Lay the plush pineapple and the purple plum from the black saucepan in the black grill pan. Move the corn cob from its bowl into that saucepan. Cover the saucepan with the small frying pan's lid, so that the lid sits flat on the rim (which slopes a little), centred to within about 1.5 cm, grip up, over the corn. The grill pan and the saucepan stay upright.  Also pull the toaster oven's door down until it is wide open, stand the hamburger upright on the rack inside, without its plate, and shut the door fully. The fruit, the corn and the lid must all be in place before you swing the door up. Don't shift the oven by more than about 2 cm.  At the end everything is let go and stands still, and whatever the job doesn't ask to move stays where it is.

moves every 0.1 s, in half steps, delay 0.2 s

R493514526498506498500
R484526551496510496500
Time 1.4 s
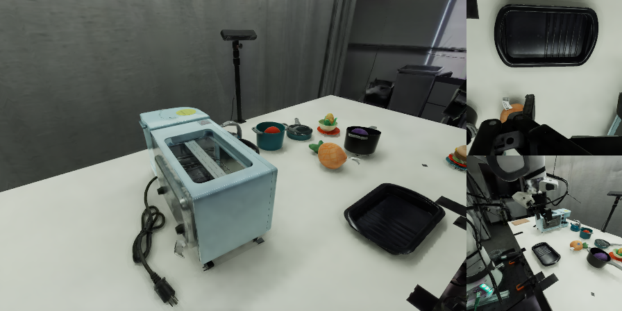C531 R602541355475596508422484439084e676450250

R477538575496516494500
R470544593494520492500
R467546601492522490500
R463546604492522490500
R461546604492522490500
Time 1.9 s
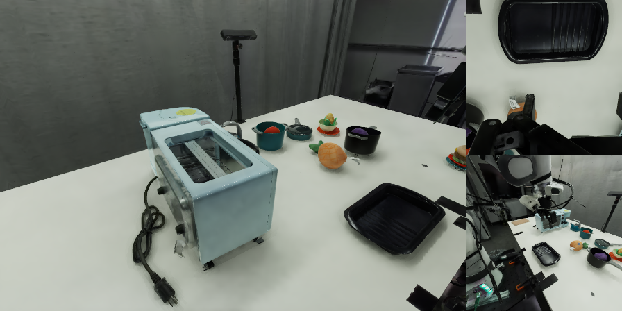C531 R599546364478597508418486445084e669446260

R459546604492522490500
R459546602492522492500
R459546604492522492500
R459546604492522492500
R459546604494522492500
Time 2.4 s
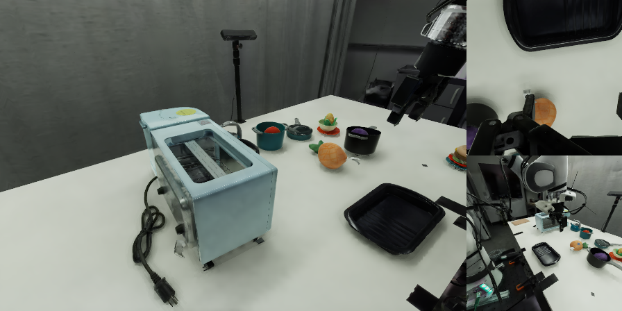C531 R595555380485599506411489455084e654442279

R459546604494522492500
R459546604494522492500
R461546604494522492500
R461546602494522492500
R463544600492522492500
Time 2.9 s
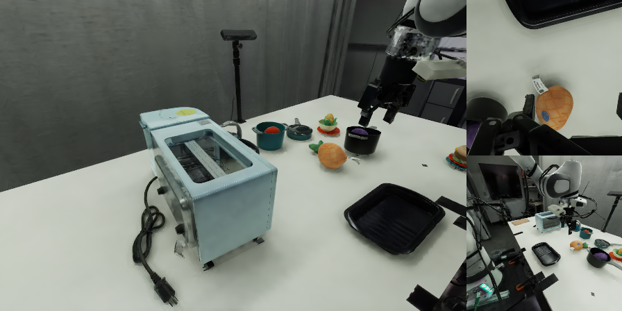C531 R589563396491599505406493466084e641445297

R465544599492522492500
R470540591490520492500
R474534581490518494500
R479526567492516494500
R484516551492514496500
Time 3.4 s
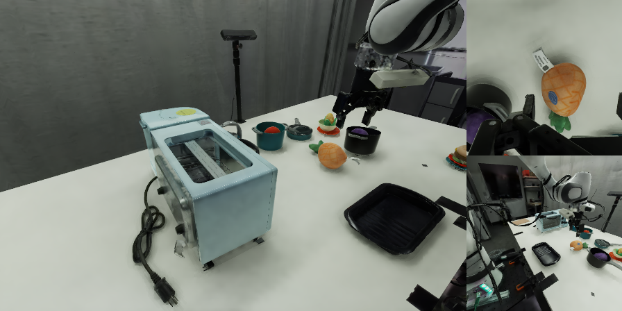C531 R584572412496600504403497476084e631452312

R486512539494512496500
R488508534494510498500
R491506530494510498500
R495504526494510498500
R495504524494510498500
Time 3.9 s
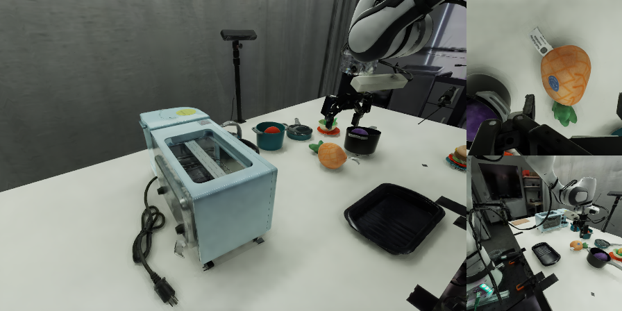C531 R581575419499600503402499481084e625457319

R495504522494508498500
R495504522494508498500
R495502518494508498500
R497500514494508500500
R498496508494506500500
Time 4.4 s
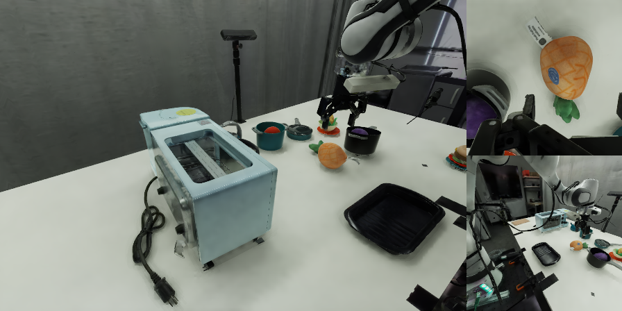C531 R580577423500600502401500484084e624460322

R500494504496506500500
R502494502496504500500
R502494500496504500500
R502494500
R500496502
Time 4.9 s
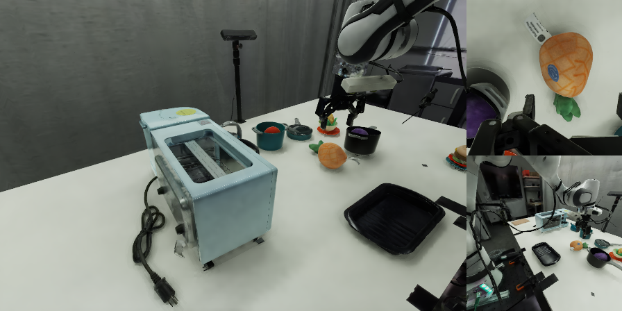C531 R580577424500600501401500485084e623461323

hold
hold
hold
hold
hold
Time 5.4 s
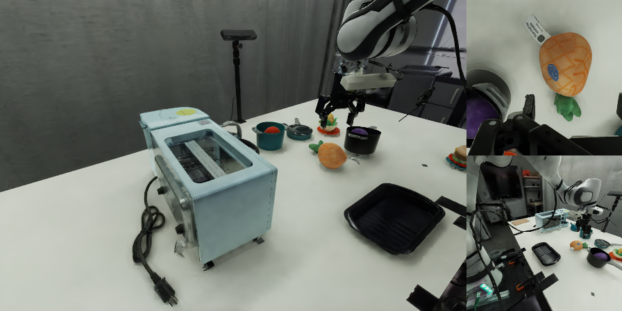C531 R580577424500600500401500486084e623462324

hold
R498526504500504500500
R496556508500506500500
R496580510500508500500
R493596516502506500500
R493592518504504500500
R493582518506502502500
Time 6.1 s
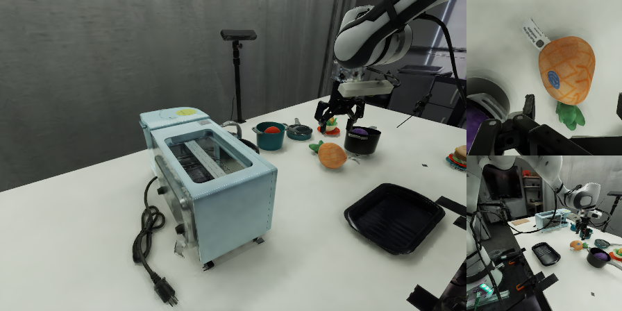C531 R580585423501600497401500489084e621465326

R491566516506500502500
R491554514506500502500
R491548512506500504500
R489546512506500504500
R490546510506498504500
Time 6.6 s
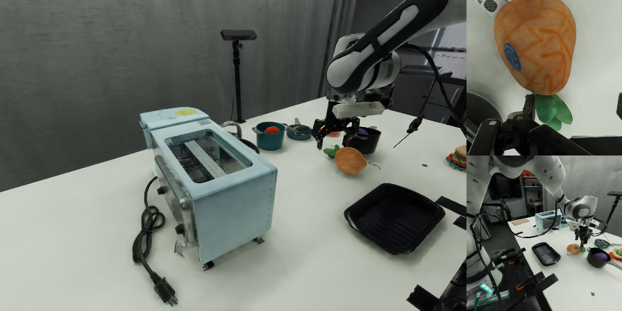C531 R581598424502600497400502491084e617471331

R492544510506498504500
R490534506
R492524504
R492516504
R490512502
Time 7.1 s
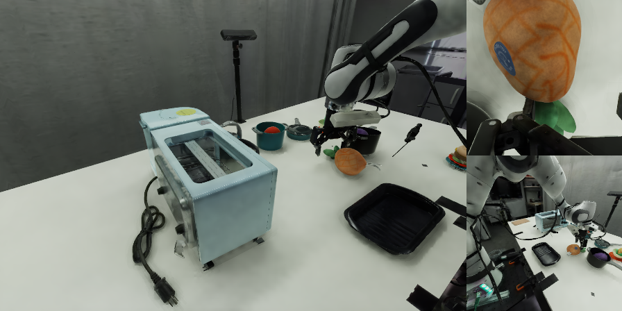C531 R581604425502600499400502491084e616474333

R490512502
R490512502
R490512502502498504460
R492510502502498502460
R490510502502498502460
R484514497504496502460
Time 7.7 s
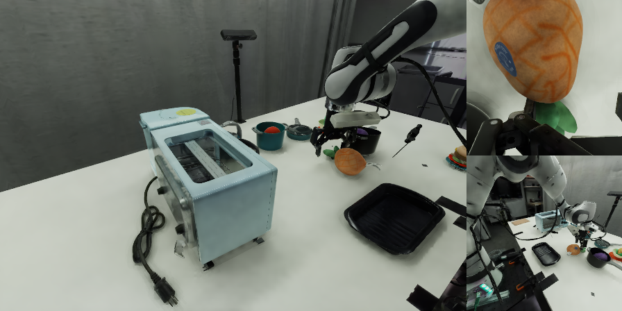C531 R582603425501600498400501492073e617473333

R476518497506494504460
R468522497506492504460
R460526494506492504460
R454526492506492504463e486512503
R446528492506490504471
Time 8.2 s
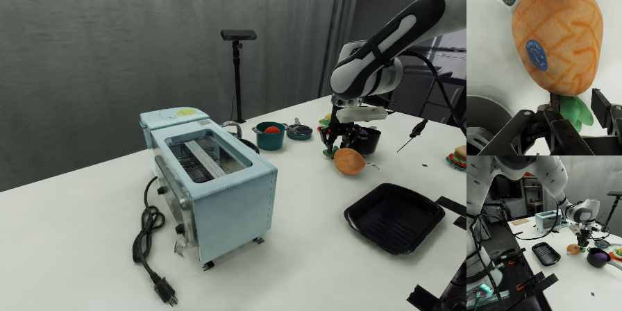C531 R587601426502600497400502495029e619472333

R440526489506488506479e482512501
R442526489506488506479
R442526489506490506479
R446528490506492504490
R451528488504492504490
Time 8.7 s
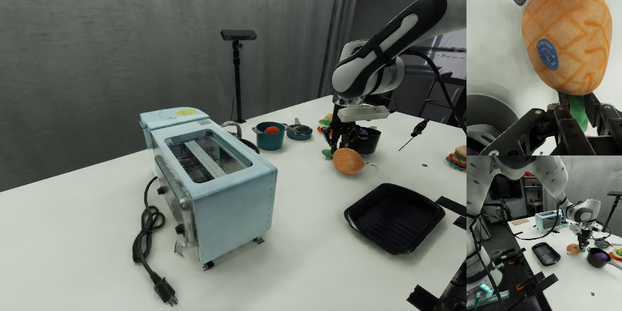C531 R586601426502600498400502494020e619472333

R455528488504492504490
R456528488504494504490
R456500488504494504490
R456472488504494504490
R459434476504494504490
R468400464504494504490
R484390451
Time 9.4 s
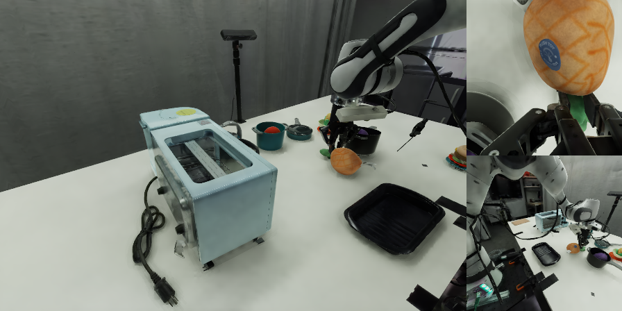C531 R583599426501600499400501492020e619470331

R507390438
R521418441
R526446449
R526470459496500494490
R524482467496500494490
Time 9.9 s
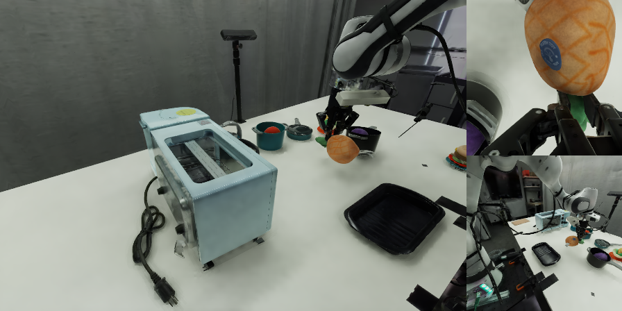C531 R579585423497600501401497490020e621464326

R521486471496500494490
R517484477498500494490
R513484485
R506486492
R502494498
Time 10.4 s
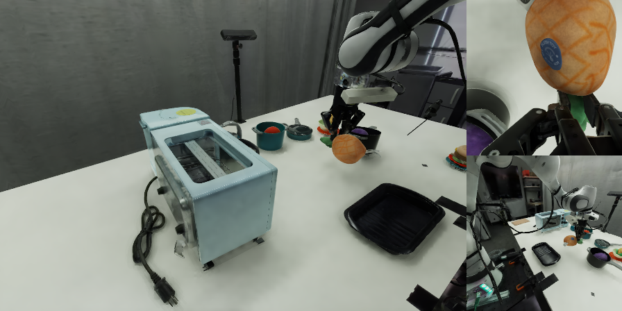C531 R581584419500600499401500490019e622461323

hold
R500504504
R500506504
R498504506
R498504506
R498504506
R498504506
R498504506
R498504506
R498504506
R498504506
R498502506
R498500506
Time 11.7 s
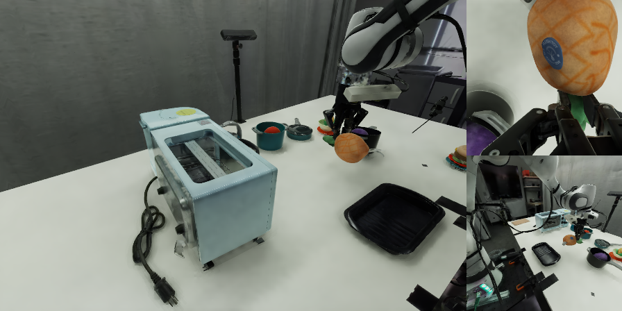C531 R582583418500600499401500490019e623460322

R498500506
R498500506
R498500504
hold
hold
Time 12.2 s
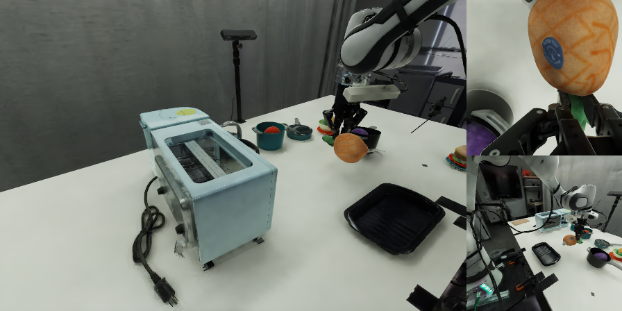C531 R582583419500600500401500490018e623460322

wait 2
R507500470500512500490
R513500443500524500490
R518500413500532500490
R523496393502536502490
R523488391504534502490
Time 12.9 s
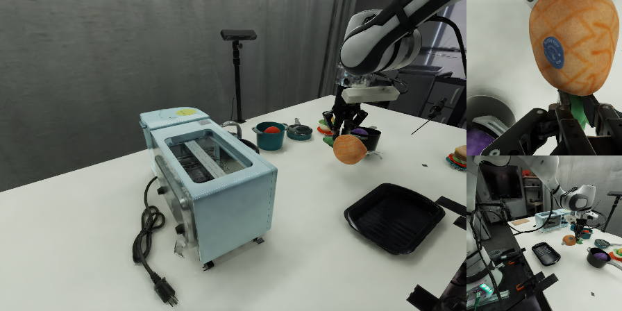C531 R582584416501600498400501499018e623459320

R527484385504534502490
R529482381504536502490
R529484389504534502490
R529486385504534504490
R529486383504536504490
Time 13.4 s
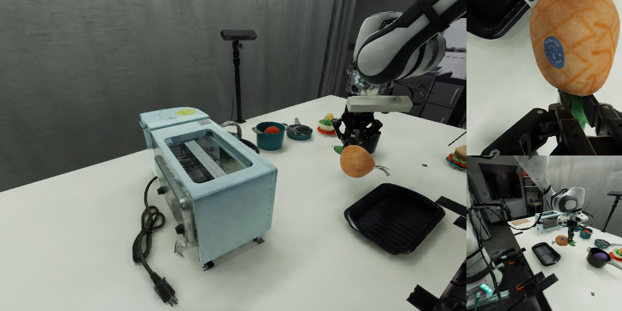C531 R585585400502600499402502520018e627453312

R527488389504534504490
R527486387502534504490
R527486383502536504490
R525486391504534504490
R525488389504534504490
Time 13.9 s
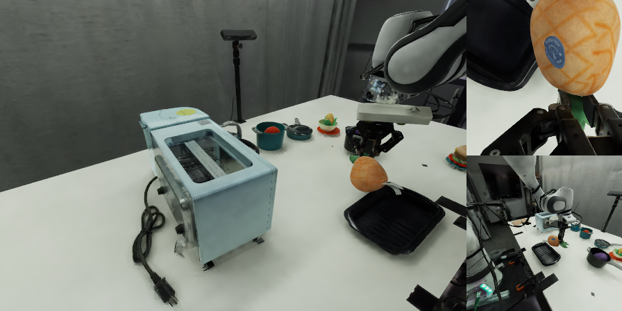C531 R588585383502600498409503541018e633447303

R525488385504536506490
R523490393504534506490
R520510403504528506490
R516526417504522506490
R511530434504516504490
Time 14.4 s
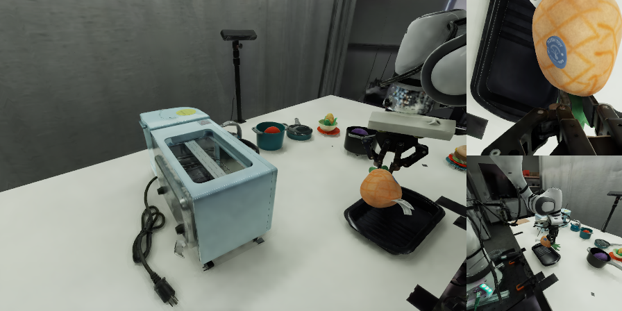C531 R592585368502600499420503560016e640444295

R506536454504510504490
R501534470502506504490
R501534480
R499536484
R497532486
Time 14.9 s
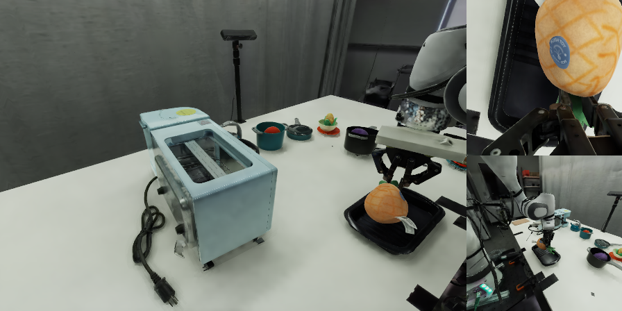C531 R594591361501600499424501564016e640444294

R495530486
R495526486
R495524486
R495524488
R495520488
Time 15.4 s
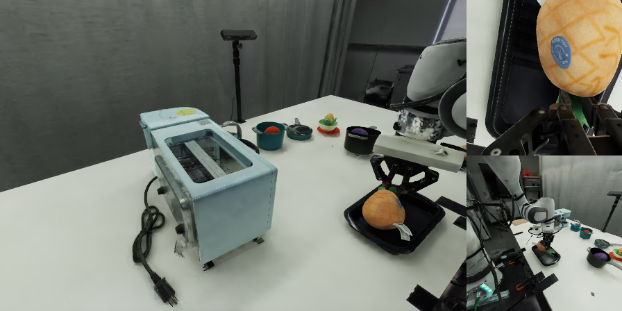C531 R594596361502600499425502566015e637445297

R497514488
R497510488
R497506488502498504530
R497504488502498504530
R497504488500498504529
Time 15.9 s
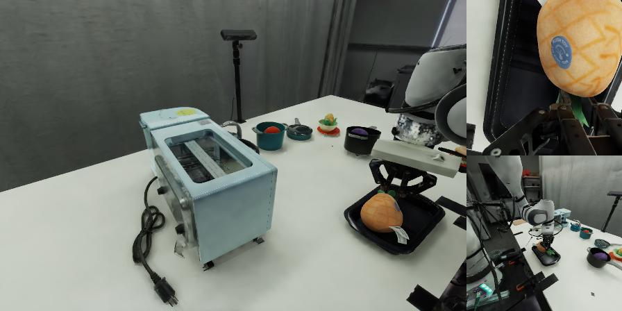C531 R594598361502600500425502566015e635445298

R497504488500498504521
R498502490500498502513
R500500494500498502505
hold
hold
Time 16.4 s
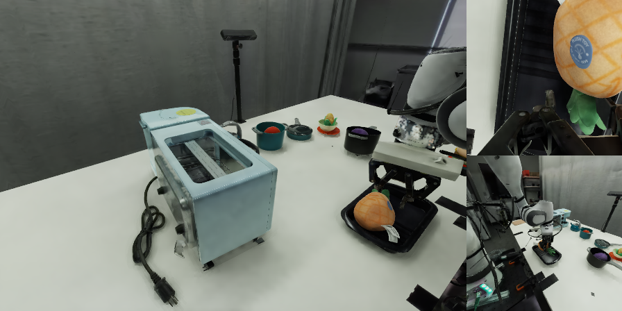C531 R594599360500600500425500566045e635445298

hold
hold
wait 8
R500464500
R500432500
R498388500
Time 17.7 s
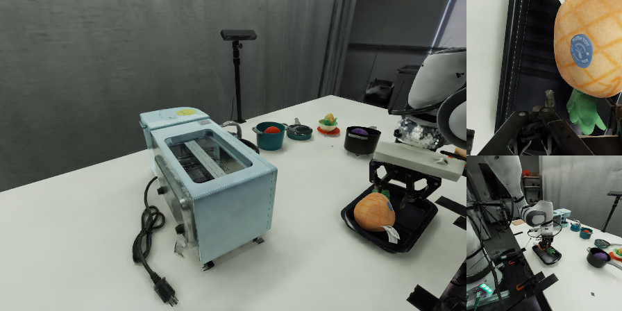C531 R593598360499600500424500565045e638445296

R498354500
R469350511500504496506
R441358521502504496506
R409380528502502494509
R388402533500500494500
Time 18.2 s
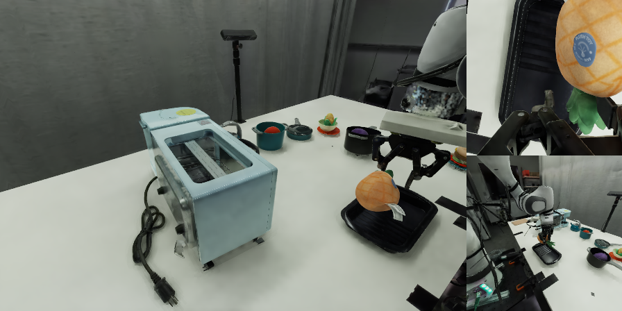C531 R588576360496600500423497564051e647442287

R388430535498492494500
R392454535498486494500
R400472536496480494500
R427492531496484494500
R425498531494476496500
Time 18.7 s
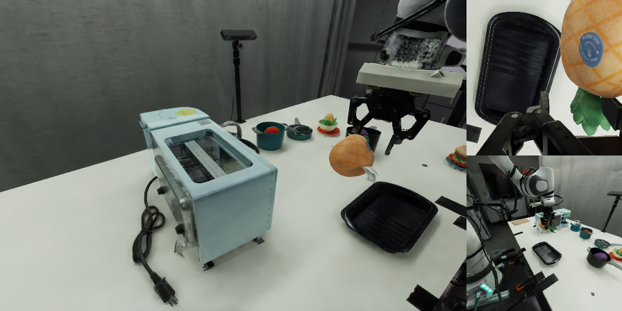C531 R570559364495600503418494557056e648442284

R418498532496466498500
R429500529496468498500
R423500531496462498492
R417502530496458500491
R408502532496450502489
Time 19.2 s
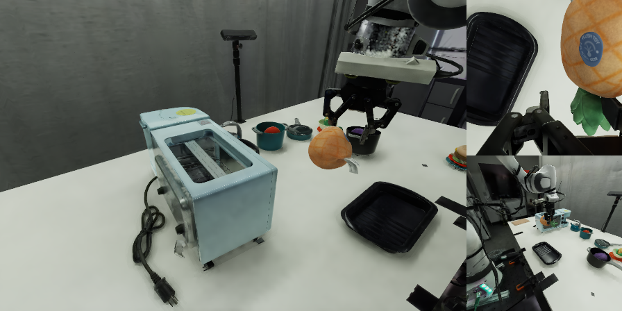C531 R557556367492600502409492541054e641443289

R402504534498448502500
R400506534498446502493
R398508533498444502500
R398508535498444502492
R398508535498444502500
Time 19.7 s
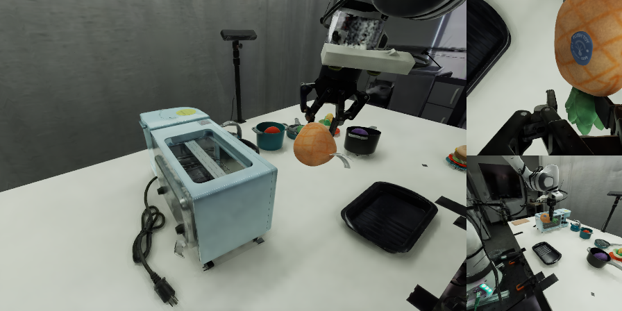C531 R542553370486599499401486509039e633445294

R398508537498444502492
R402510536498448500500
R424514533496462498500
R435518531496466498500
R445518530496470498500
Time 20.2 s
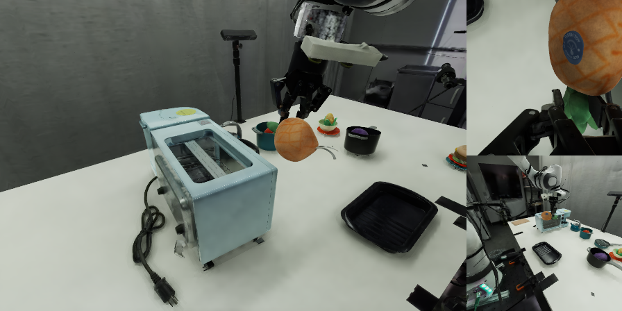C531 R526550374482598496405481476030e624449300

R449518528496472498500
R455518526496476498500
R465522522496482498500
R469522521496486498494
R473524519496488496494
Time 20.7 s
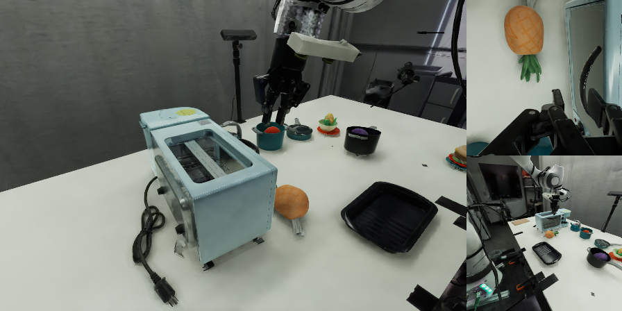C531 R518549376481598493411480460030e618453304

R475522517496488496495
R475522517494488496500
R475524517494488496500
R479524517494490496500
R485526517496494496500
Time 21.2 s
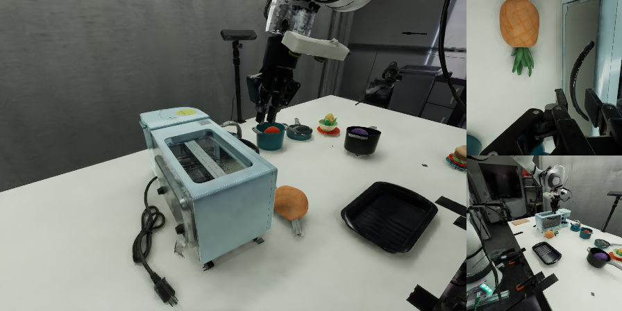C531 R514548377480598492414479453024e616455306

R489526516496498496500
R493526512496500496500
R493526512496500496500
R495526512496500496500
R496524510496500496500
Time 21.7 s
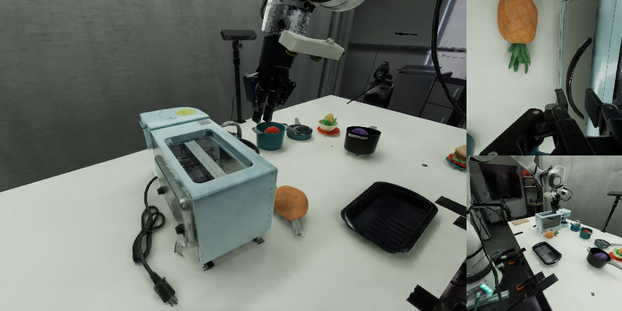C531 R512548378480598491416478451024e614456308

R496518508
R498508506
R498500502
R500496498
R502494498
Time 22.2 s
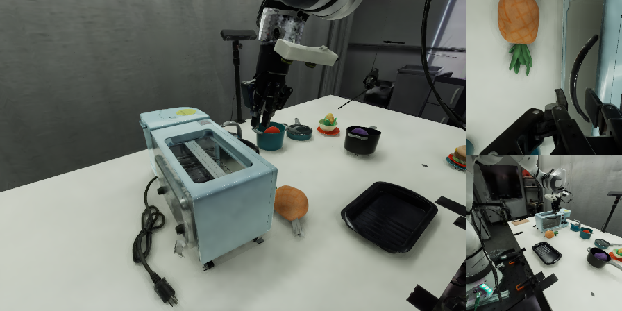C531 R512552379482598489415479451024e612458310

R504496496
R506498498
R506498498
R506498498
R506498498
R506498498
R506498498
R506498498
R506498498
R506500498
R506500496
R504502496
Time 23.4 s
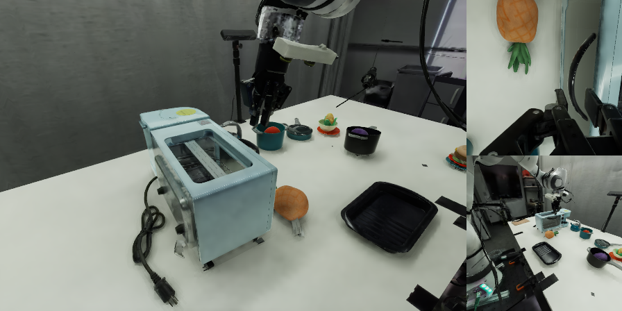C531 R511551379482598489415479451024e612459310

R504502498
hold
hold
hold
hold
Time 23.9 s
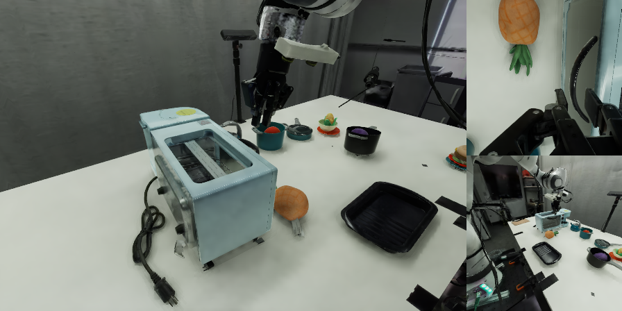C531 R512551379482598489415479451024e613458310

hold
R524512499500500500516
R552524494500500500516
R554524494502500500513
R562534491502500502527
R567540487504500504521
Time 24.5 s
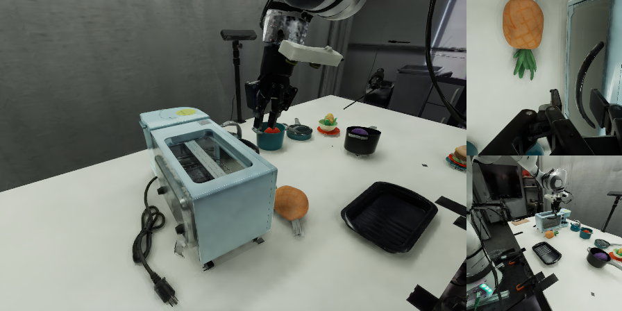C531 R517554378484598488415480452040e614457309

R573550481502502504519
R557538485502502504511
R545546476502504506517
R533550473502504506515
R525554471502506508515
